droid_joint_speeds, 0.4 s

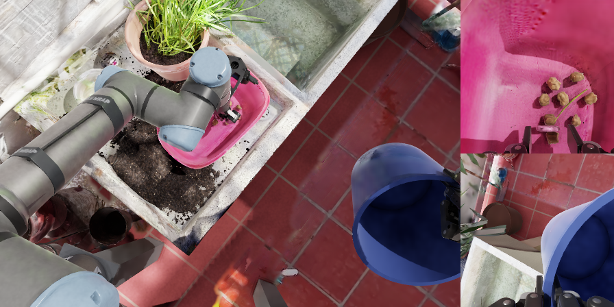R joints -67 -70 -101 -73 79 110, 482 -294 433, 46 0 -89, -89 -1 -46, 12. L joints -95 -111 -107 -51 90 11, 550 128 47, 0 0 -100, -27 -96 0, 40. Camera 319 1 960, 15 6 -99, 36 -93 0

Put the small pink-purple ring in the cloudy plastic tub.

[0.00, 0.00, 0.00, 0.00, 0.00, 0.00, 1.00, 0.00, -0.03, 0.00, 0.03, 0.00, 0.00, 0.56]
